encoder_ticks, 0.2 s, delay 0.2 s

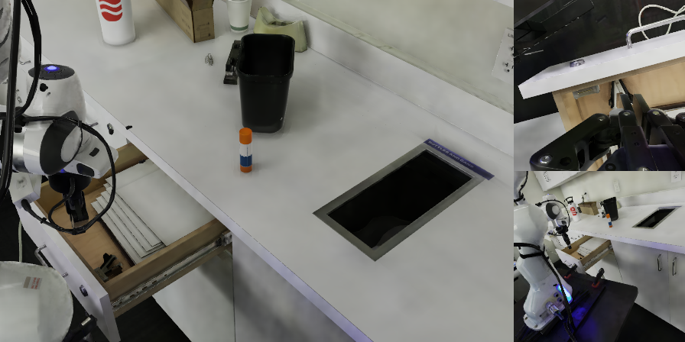R joints 35 5 -1 -154 10 157 55, 335 233 15, -6 5 -100, 53 85 1, 9. Camera -142 -492 849, 63 41 -66, 55 -84 0
2450,2100,2033,299,2164,3837,2673,9

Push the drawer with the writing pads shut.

2430,2101,2105,237,2618,3860,2200,4
